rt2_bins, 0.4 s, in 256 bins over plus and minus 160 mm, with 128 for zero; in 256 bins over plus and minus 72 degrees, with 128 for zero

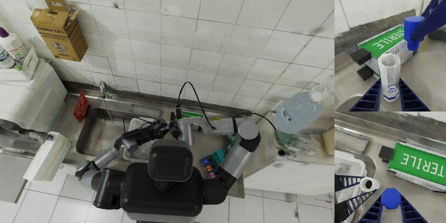R 385 -67 146, 55 12 -82, 22 -98 1, 27. L 397 -16 77, 51 -82 -26, -85 -52 0, 28. Camera -109 -14 1239, 47 1 -88, 5 -100 1

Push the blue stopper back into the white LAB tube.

0 138 158 143 130 122 154 221 128 128 128 128 128 128 220
